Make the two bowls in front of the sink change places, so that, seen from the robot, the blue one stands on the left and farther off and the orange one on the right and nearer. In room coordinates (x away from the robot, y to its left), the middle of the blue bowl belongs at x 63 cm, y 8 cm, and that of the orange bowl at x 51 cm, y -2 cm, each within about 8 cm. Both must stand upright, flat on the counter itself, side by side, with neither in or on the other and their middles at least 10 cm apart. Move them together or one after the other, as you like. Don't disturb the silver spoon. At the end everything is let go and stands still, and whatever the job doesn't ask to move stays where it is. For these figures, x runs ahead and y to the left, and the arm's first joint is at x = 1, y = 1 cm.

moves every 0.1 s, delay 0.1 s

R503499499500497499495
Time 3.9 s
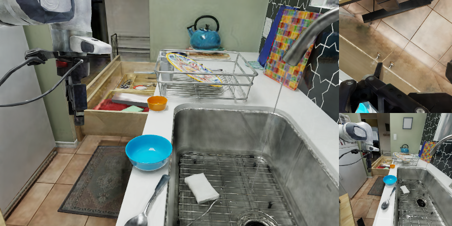C529 R436578375496597478449517585088e380471293

R506498498500493499495
R512496496501486497484
R518494494501481495488
R521493491501477494479
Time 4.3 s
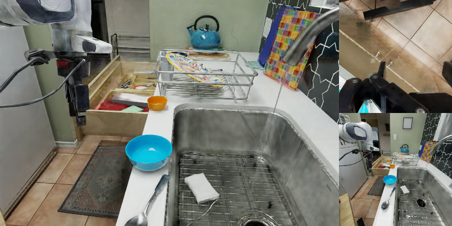C529 R438578375498597478444517581076e380471293

R522492488501476494488
R522493487502475494477
R522493487502474493487
R522495486502474493476
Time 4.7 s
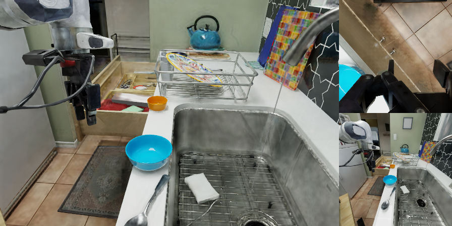C529 R445576373509597480426520564050e379472291

R521496486502473493485
R523498485502473493485
R525499485502473493492
R527502484502474494500
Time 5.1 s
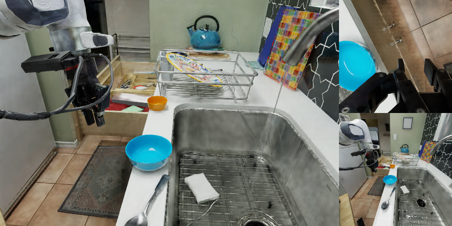C529 R453576371520597485413525543032e376472287

R527504484501475494500
R520503487501481495500
R516503489501484496500
R514503491501485496500
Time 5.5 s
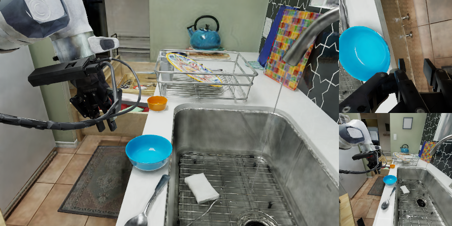C529 R459578368526596490408528527032e376472284

R513502491501486496500
R512502491501488497500
R510501492501490497500
R509501493501491497500
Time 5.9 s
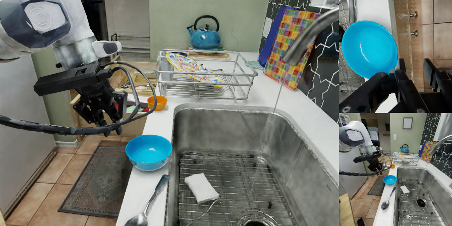C529 R463580366529595494406530516032e376473283

R509501493501491497500
R509501493501491497500
R508500493500493497500
R506499493500495498500
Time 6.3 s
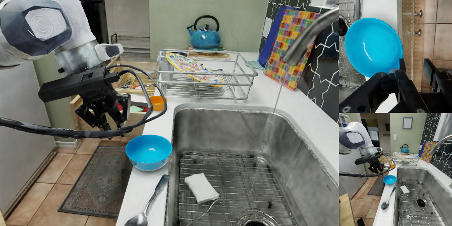C529 R465581366531595496405531510032e376473282

R504498495500496498500
R503497495501497498500
R503497495501498498500
R503497495
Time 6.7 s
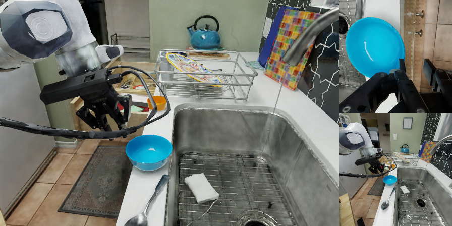C529 R466581365532595497405532508032e376473282

R503496495
R502497495
R501497497
R500499498
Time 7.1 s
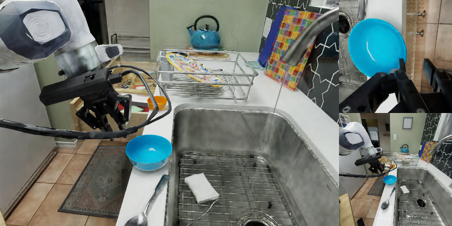C529 R466580364533594498406533507032e375473281

hold
hold
hold
hold
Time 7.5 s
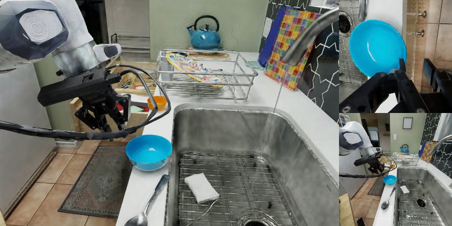C529 R466580364533594498406533506032e375473281

hold
R504505499
R507509498
R510516497
R511523497
R511525499
R510526501
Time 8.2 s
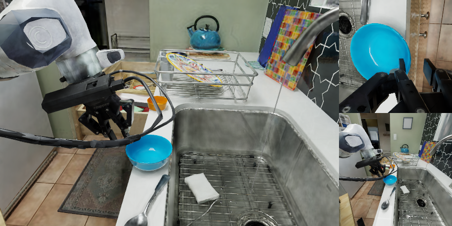C529 R469585362534594499406534506032e376472283

R508522502
R506518503
R504512503500501501469
R502507503500502501469
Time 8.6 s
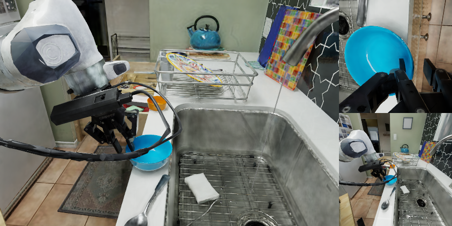C529 R471589362533594498406533505031e379472286

R502504502500502501472
R502502502500502500481
R502501502500502500491
R501501503
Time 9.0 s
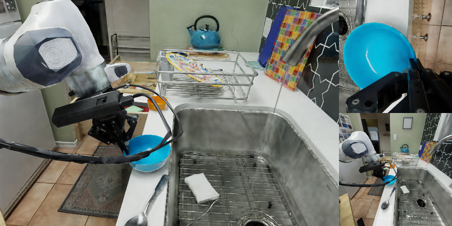C529 R471590362533594498406533505004e380472287

R500493503
R500485503
R500479512
R499476521
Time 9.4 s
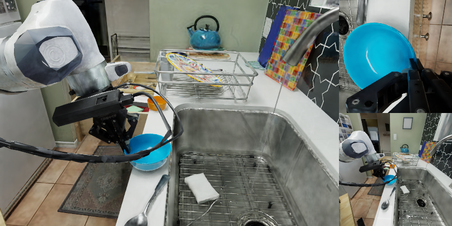C529 R472589363534594499406534505004e380471287

R499480534
R498487543
R499495547499501503497
R500501551499502504497
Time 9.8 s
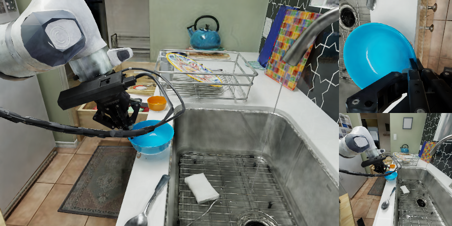C529 R473583371536593500407536505004e382471289

R501503553498502504497
R502503553498502504497
R502503554498502503497
R503502554498502503497
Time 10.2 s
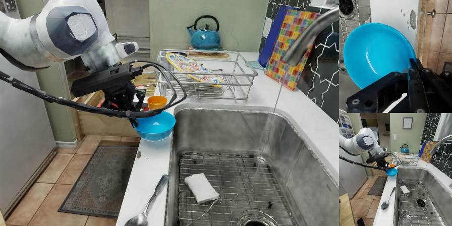C529 R474583384535594500406535505004e389471298

R503502553498502502497
R503503548498501502497
R502504542
R502505535
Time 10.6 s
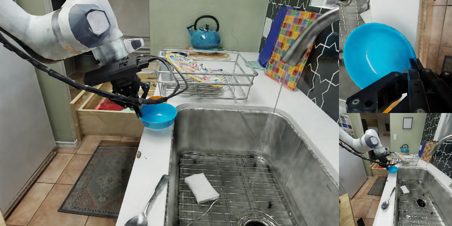C529 R476584398534594500406534506004e397472306

R501504529
R500503524
R498503519
R497503516
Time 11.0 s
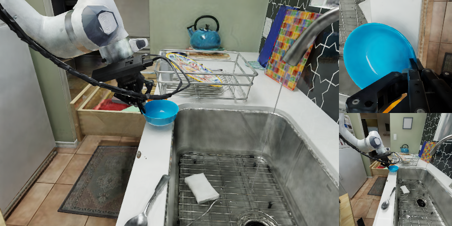C529 R478585407533594500406533506004e402474312

R496504513
R496504512
R496505512
R496504511
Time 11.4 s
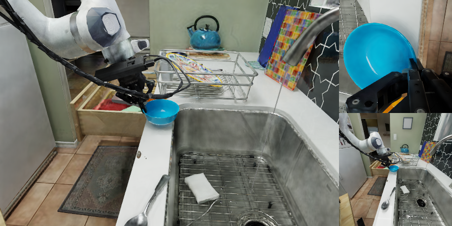C529 R478587409533594500406533506004e404475315

R496503509
R495501506
R495500505
R494499504
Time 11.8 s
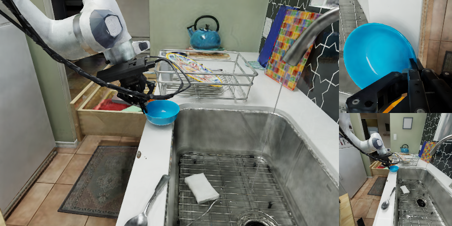C529 R478588411533594500406533506004e405476316

R494498503
R495499503
R497499502
hold
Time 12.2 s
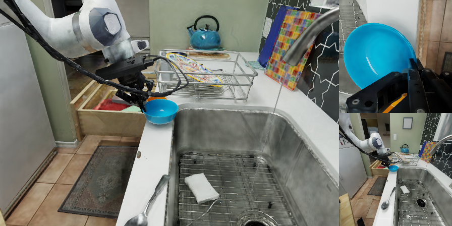C529 R477587412533594498406533506004e405476317

hold
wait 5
R501503499
R502507499
R502509499
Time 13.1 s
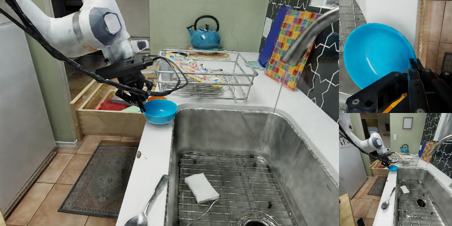C529 R477588412533594498406533506004e405476317

R502511499
R502509500
R502507501
R502504501502500500529
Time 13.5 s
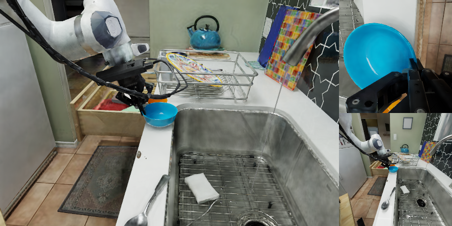C529 R477590411532594496406533506004e406477318

R502502502502500500529
R502502502502500500527
R502501502502500500517
R499494502502500500508
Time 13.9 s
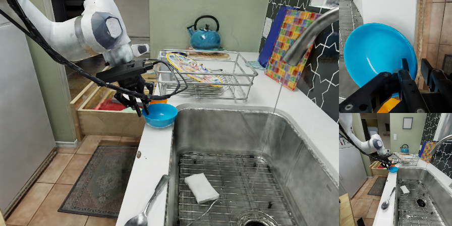C529 R477590411533594496406533506029e406477318

R496486501
R491474503
R486462506
R485467515506498503500
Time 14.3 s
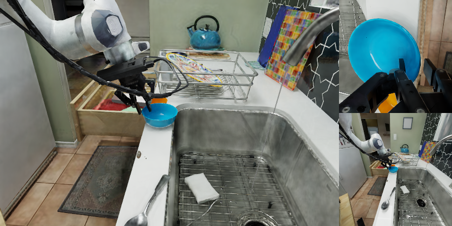C529 R478586413534594499406534507033e406476318

R485476524511496506500
R489489530515494508500
R494498533516494508500
R498503526513494507500
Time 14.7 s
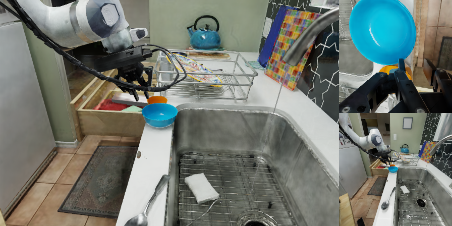C529 R475580421530595510405529509033e404476316

R499506523511495506500
R499507520509495505500
R498506519508495504500
R497504517507496504500
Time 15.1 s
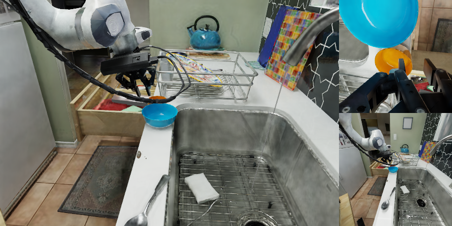C529 R476581429525594523403524509033e406477318

R497503514506496504500
R497501511504497503500
R497501510504497503500
R497501511504497503500
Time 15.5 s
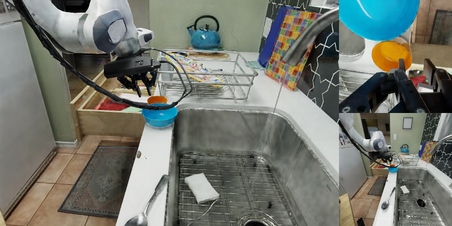C529 R476582432523593528403521509033e408478319

R497501512505496503500
R498501513504496503500
R498501510503497502500
R498500507502497502500
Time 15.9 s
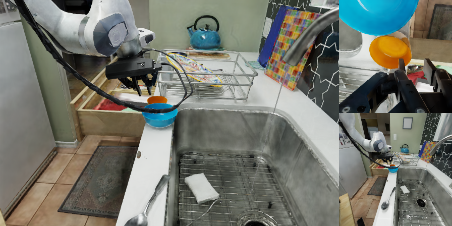C529 R476582435521592532402520508033e408478320

R497500505501497502500
R497499504501497502500
R497499503
R497500503
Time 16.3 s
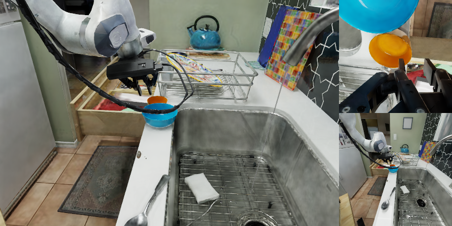C529 R476583435521592533402519508033e409478320

R498500502
R499500502
hold
hold
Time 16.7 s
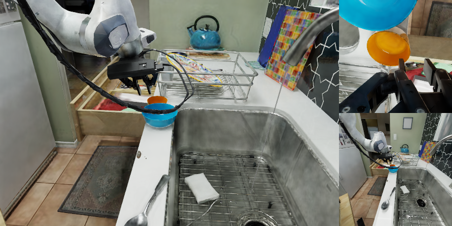C529 R475582436519592534402518506033e409478320

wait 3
R500501498498501500500
R500503498496501500500
R501504497494502500500
R502504498492502500500
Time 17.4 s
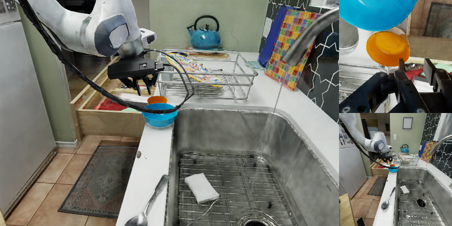C529 R475583436518593533402517505033e410479321

R502505499492503499500
R503505499492503499500
R503506499491504499500
R505506499491504499500
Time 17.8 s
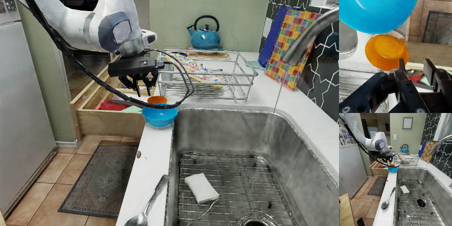C529 R475584435517595525401517504033e411480322

R506508499492504499500
R507511500493503498500
R508517501495503498500
R509522502497503498500
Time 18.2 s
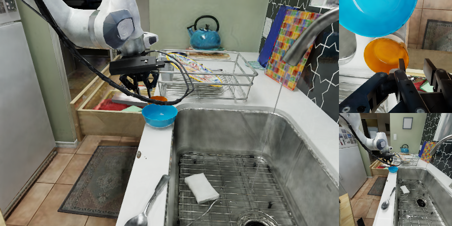C529 R476587435517597519401516504033e413481325

R508521502498503498500
R508517503499503497500
R507510504500502497468
R506504504500502497468
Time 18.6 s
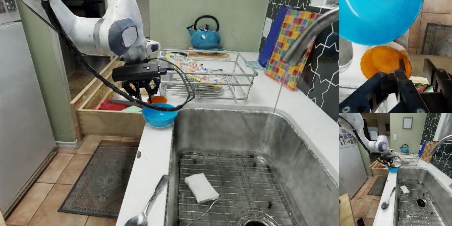C529 R477593435516597517401515505030e415483327

R505501503500502497471
R504499502500502496481
R504499501500502496491
R503499501500502497500
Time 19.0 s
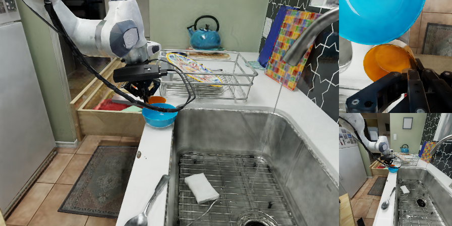C529 R477593436516597517401516505005e416484328

R502490501500502497500
R502480500
R502466499
R501456496
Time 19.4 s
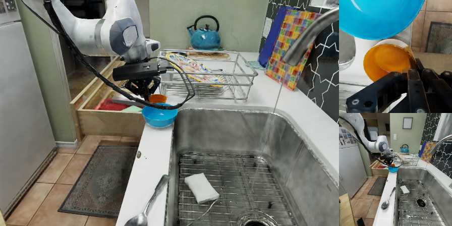C529 R478590438519597518402518506005e414483328

R499454483
R496457472
R494471458
R493485447499499502496
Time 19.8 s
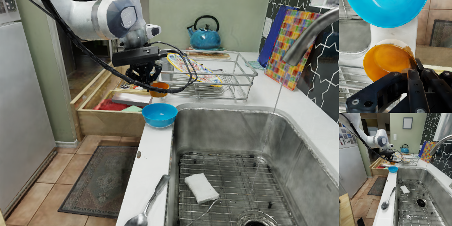C529 R480577435521596517402520508005e411480323

R492495438499498503496
R491500449499498502496
R491500450
R490499450
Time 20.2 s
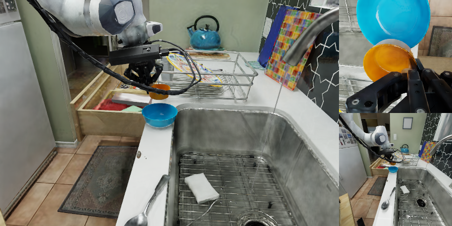C529 R480576423520597516402519508005e407477317

R491499445
R492498454
R492497452
R491498451
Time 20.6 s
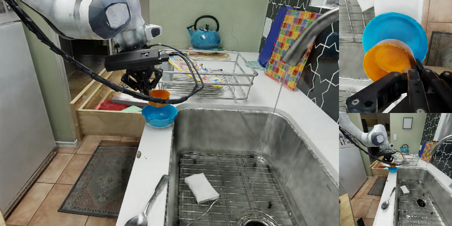C529 R480577410520597515402519508004e401474310

R491499446
R492498456
R492498454
R491498452
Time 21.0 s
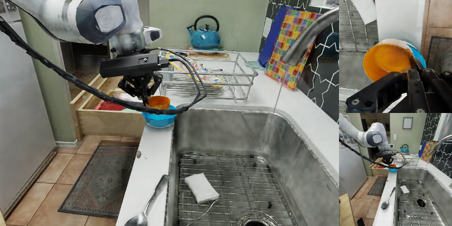C529 R480577399520597515402519508004e396472303

R492498446
R492498456
R492500456
R491503455
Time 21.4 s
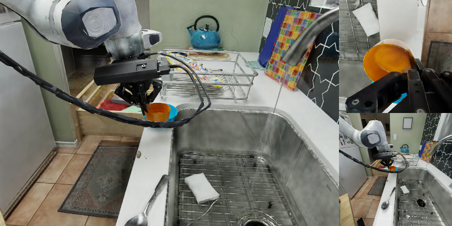C529 R480576387520597515402519508004e391471297

R492505455
R492513463
R492518474
R492521484
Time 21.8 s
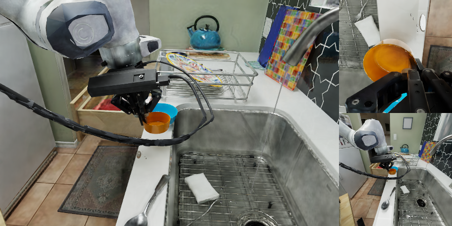C529 R480580377520597515402519508004e387471293

R493520489
R495518492
R497515494
R498514495
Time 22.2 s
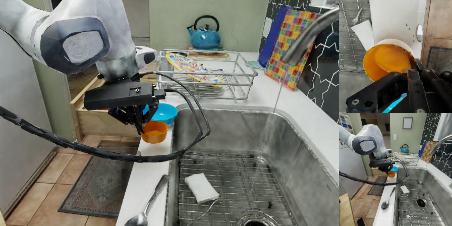C529 R479585375520597515402519507004e388471293

R498513495
R498512495
R498512495
R499509495
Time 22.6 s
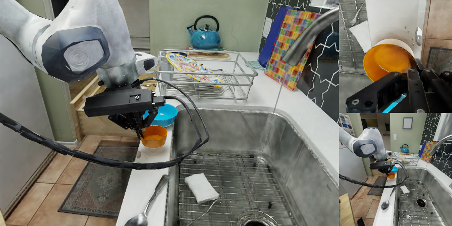C529 R479588375520597516402519507004e389471294

R499506495
R499504495
R499502495
R498502495
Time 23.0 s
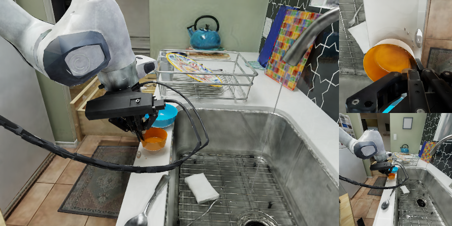C529 R479589375520597516402519507004e390471295

R498501495
R498500497
R498499498
R498498500
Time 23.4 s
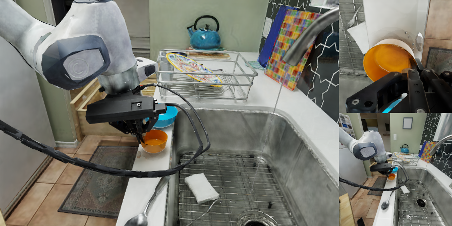C529 R479590374519597517402518506004e389471295

R498497500
R498498500
R499498500
R499500499
